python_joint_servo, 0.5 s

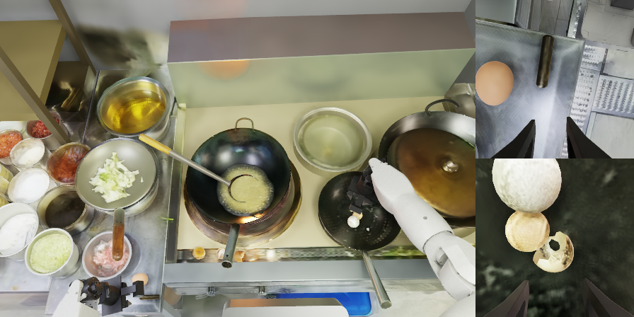R joints -57 -46 78 61 29 43 64, 652 -365 41, -7 4 -100, 49 87 0, 46. L joints -41 48 22 -118 -21 15 79, 286 436 108, 5 -27 -96, -98 -18 0, 28. Camera 73 54 1372, 50 2 -87, 0 -100 -2
right.servo_j([-0.987, -0.799, 1.365, 1.059, 0.515, 0.745, 1.113])
right.gripper.move(0.046)
left.servo_j([-0.718, 0.841, 0.393, -2.062, -0.375, 0.255, 1.372])
left.gripper.move(0.028)

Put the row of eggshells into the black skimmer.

right.servo_j([-0.986, -0.794, 1.366, 1.059, 0.517, 0.747, 1.111])
right.gripper.move(0.047)
